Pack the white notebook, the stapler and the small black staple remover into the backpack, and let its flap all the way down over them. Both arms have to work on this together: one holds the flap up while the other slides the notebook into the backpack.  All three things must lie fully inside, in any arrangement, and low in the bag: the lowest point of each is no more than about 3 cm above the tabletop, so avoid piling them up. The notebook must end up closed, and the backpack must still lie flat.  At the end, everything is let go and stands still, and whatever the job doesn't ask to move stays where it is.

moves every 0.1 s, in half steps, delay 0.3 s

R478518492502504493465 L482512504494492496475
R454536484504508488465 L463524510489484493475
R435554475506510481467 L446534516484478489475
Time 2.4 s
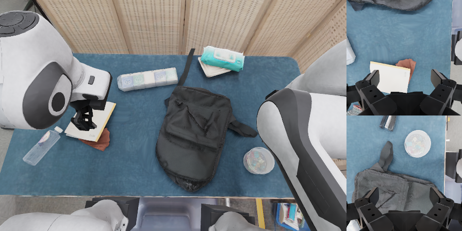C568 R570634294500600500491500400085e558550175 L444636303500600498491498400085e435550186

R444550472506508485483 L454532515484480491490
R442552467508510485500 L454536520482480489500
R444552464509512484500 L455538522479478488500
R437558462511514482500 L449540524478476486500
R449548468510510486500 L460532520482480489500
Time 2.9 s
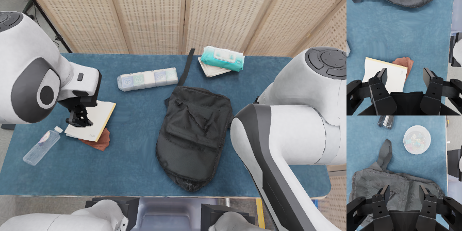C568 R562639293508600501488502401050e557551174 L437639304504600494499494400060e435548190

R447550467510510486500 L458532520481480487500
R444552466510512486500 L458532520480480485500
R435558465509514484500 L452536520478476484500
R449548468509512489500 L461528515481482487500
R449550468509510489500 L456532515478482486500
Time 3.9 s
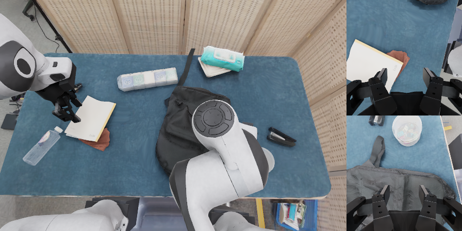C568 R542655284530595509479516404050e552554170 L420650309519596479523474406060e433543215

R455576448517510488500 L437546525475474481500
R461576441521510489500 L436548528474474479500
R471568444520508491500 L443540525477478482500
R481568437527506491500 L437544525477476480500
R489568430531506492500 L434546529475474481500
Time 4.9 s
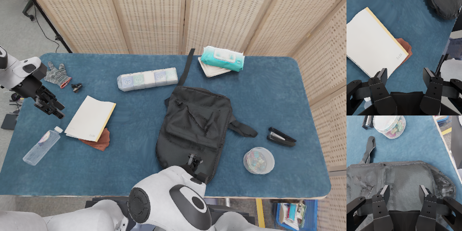C568 R526677266549581531477547415050e549557165 L397665316545583467546447429060e424549250

R509518484513502500500 L432546529477472480500
R512508498505504503500 L442540528477474482500
R511506503501506504500 L436544528475472483500
R511504503501504504500 L432548531473468482500
R511504503e499512485 L443540530478474484500
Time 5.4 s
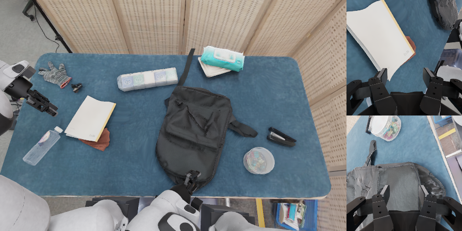C568 R525683257553573544480561423050e551561160 L386673319558574466550434444060e415560266

R511504503 L451554525475470483500
R508500506 L467562522475470483500
R504496507 L480554517478474484500
R500496506 L497550511480478485500
R499496503 L510542509484482489500
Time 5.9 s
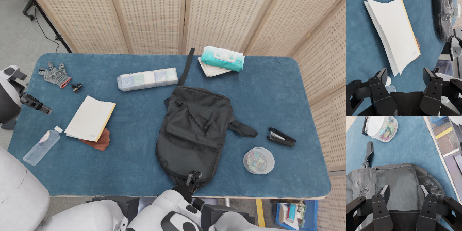C568 R526684257552574543477560424050e551561160 L375681322570564468552424462060e404574276

L515534508486484490500
L517526507489486491500
L515520508490488491500
L513516506491488492500
L510516505491488492500
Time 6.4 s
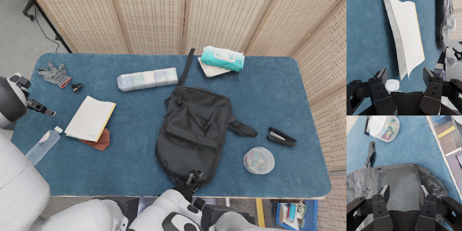C568 R526684258552573544478562425050e551562158 L374691322577557471552418475060e399584280

L510516505491488492500
L512518504493488492500
L510514505493490492500
Re496506495 L508510504496492493500
Re496506495 L506504504496494493500
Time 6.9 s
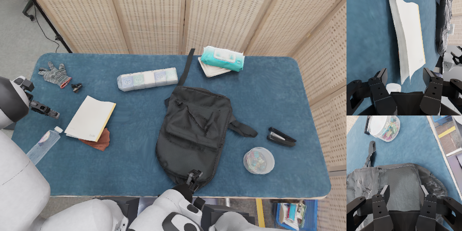C568 R526684258552573544478561424050e551562158 L376694322579554472551416481060e398586281

L504500507496494495500
L504500507496494495500
L504498507496494495500
L504500505498496494500
L501502504
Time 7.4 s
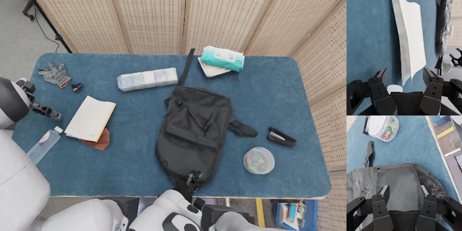C568 R526684257552574544478561424050e551562158 L377696322580553473550415483060e397587281

hold
hold
hold
hold
hold
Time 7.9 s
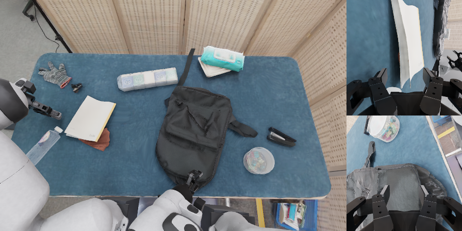C568 R526684258552573544478561424050e551563157 L377696323582551475548414485060e396588281

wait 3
R498516501 L511508490
R497532499 L524518484
R496546499 L536526475501502502500
R491556497 L547534470
R487556494497504505500 L551528470
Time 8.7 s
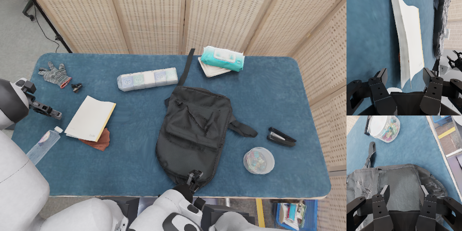C568 R527684258553572544479562424050e550563157 L377696323582550474548414485060e396589282

R485554488496506508500 L554518471
R484548489494506508500 L555506475506502504500
R484542491494504508500 L551498476508502504500
R484532489494504508500 L540494480508502504500
R486526490497504509500 L535494480508502504500
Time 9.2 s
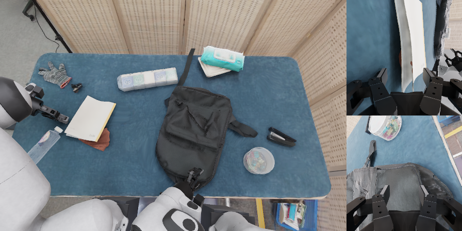C568 R528690261555570547482564426050e539565159 L384701319583549473547413488060e398588282

R485524492497502509500e486486526 L532496481508502504500
R485522492497500509500 L530500482508502504500
R485522494497502509500 L530500482508502504500
R484518495497502509500 L525502485508502504500
R485518499497502509500 L519500487510502505500
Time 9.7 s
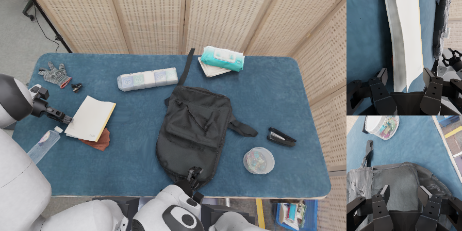C568 R529693262555570545481564425050e534565161 L390700318583549472547413488060e401585282

R485520501497502509500 L515500489510502505500
R485518501497500509500 L511500490509502503500
R485516499497500509500 L511498488508502504500
R482514496497500509500 L509500489508502504500
R480512492497500509500 L509500489506502504500
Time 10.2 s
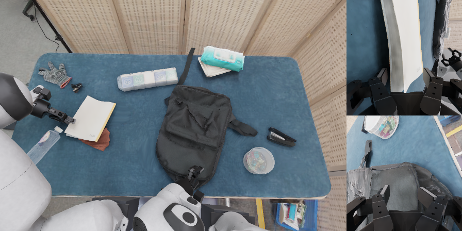C568 R530694263556570545480564425050e531566162 L392701317583549472547413488060e402583282

R482512491496498508500 L509498490
R482512491496498508500 L506498492
R484512491496500508500 L502500493
R488510489497500505500 L497502497
R493508492 L495504497
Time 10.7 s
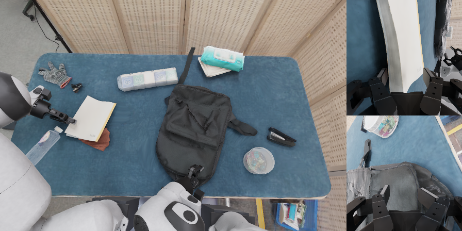C568 R529695264555571545480563425050e530566163 L393700316582551474549414485060e403581281

R498504494 L496504499
L496504501
R503498501 L498504501
R503496501 L499504503
R503496501 L499504503
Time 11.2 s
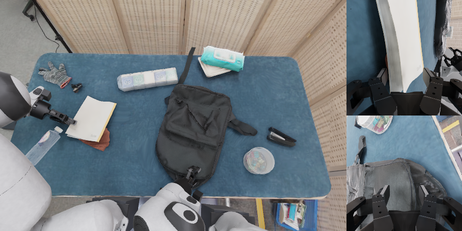C568 R527697262552573544477561424050e530564165 L393700316582552474549414485060e404579280

R503496501 L498504501
R503498501 L498504501
L498504501
L498504501
L496502501
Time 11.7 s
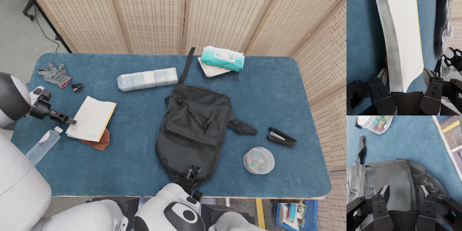C568 R527697262552573544478562424050e530564165 L393700316582552474549414485060e404580280

L497502503
L497500503
L497500503
hold
hold
hold
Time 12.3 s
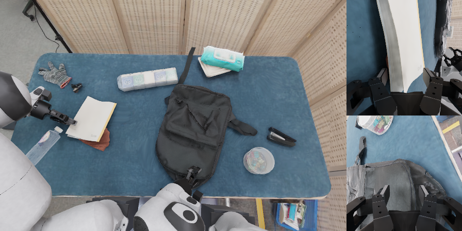C568 R527697262553573544478562424050e530564165 L393701316581552473549414485060e404580281

hold
hold
R497498509 L500498500497500492460
R495498516500502500500 L498496501496500487460
R499488517 L494498502494500481460
R503478516 L491500503495498479460
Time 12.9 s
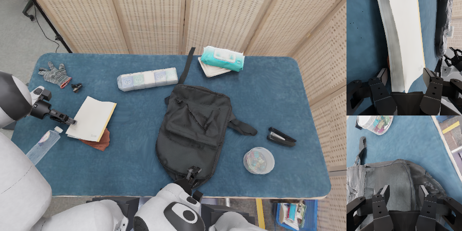C568 R527697262553573544478562424050e530564165 L393701316581552473549414484060e403581281

R505460515 L487500506494498477470
R505446515 L488500508496496476481
R504432518 L491498511496496476490
R506422523499496498500 L490498514496496476492
R514416535496494499500 L497468511497500478492
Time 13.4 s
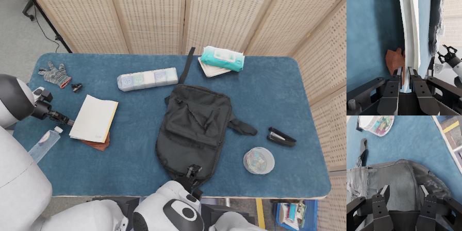C568 R527694264554573542475561425050e531563165 L393700315585543470541410488009e401586283

R520410546491494499500 L505440509496504480493
R524414559481492506500 L514416504496508482493
R529420566474492511500 L518402498495510485493
R527436569465490520500e507476527 L532406481494516489494
R527452567460490526500 L547412465493522492494
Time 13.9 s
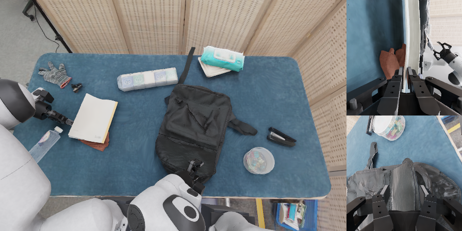C568 R528681268554574539475559423050e540562162 L393697315590530468528404490006e396593284

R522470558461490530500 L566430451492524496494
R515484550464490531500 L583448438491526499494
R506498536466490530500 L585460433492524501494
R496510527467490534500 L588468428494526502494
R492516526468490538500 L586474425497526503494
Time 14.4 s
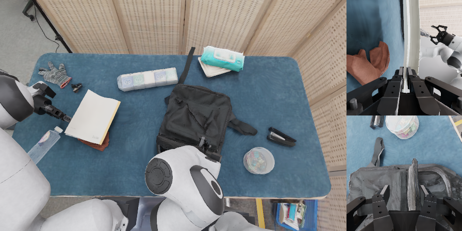C568 R533668281543586527472541413050e543559165 L398685313588522457520402490006e399588283

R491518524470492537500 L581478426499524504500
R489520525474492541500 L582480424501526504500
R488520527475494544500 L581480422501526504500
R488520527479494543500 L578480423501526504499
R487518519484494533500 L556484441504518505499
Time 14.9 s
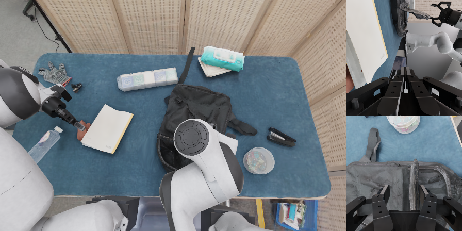C568 R536666286528595515471523407050e546552175 L413681304580518443518402493001e408580283

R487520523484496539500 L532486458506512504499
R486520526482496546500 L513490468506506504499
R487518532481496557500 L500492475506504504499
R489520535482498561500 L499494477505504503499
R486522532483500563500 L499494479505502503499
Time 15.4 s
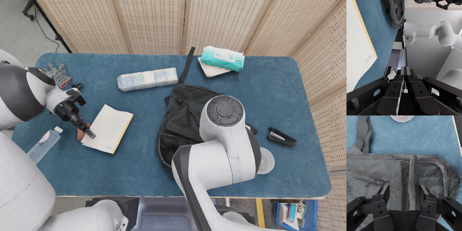C568 R537666290510599505469508405050e550548185 L424679296573517434517402493001e415574281

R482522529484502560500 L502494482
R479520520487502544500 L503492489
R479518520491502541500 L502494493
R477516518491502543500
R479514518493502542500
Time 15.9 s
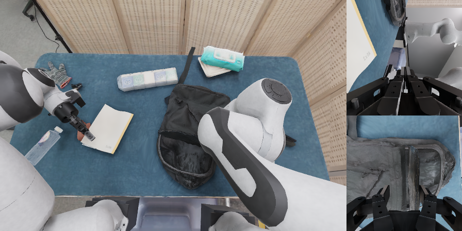C568 R538667296477597497468490406050e556544196 L424679294572519434518402491001e415572279

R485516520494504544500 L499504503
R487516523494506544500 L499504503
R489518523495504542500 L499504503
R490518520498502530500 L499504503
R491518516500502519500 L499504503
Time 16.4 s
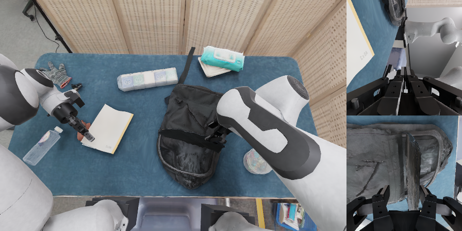C568 R536667298456590493469478407050e559542205 L424678293572520434518402490001e415570277

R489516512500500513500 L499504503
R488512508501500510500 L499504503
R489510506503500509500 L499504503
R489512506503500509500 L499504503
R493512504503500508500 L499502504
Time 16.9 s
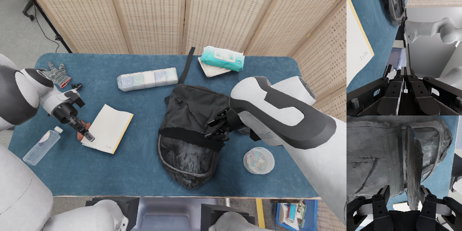C568 R536668300446584492471472409050e561542211 L424678293572520434518402490001e415570278

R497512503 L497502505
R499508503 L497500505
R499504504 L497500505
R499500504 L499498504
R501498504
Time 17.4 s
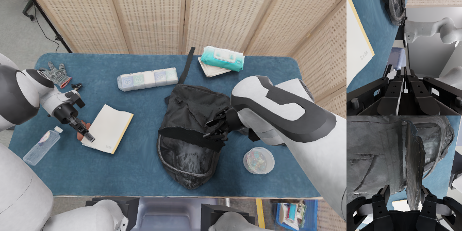C568 R535669300442581492472472408050e562542213 L424678293572520434518402490001e415570278

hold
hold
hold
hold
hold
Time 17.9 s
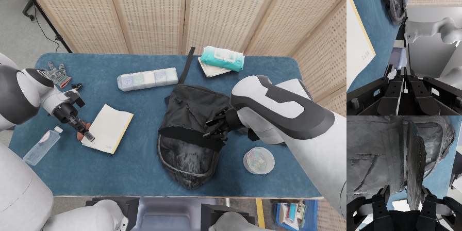C568 R534670301442581493472472408050e562542214 L424678294572520434518402490001e415571278

L509508527506496511499
L515520556514490523499
L518522559514490523499
L525522574520486527499
L530522583523484530499
L527516569522484527499
L529514573522482528499
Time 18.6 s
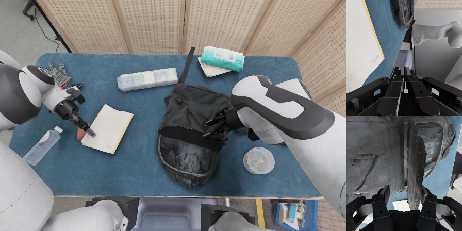C568 R535670301442582493472472408050e562542214 L424682299572528436526404487001e416570278

L531516578525480532499
L525512563522482527499
L530514564522480527499
L533516567525480530499
L529514554521480525499
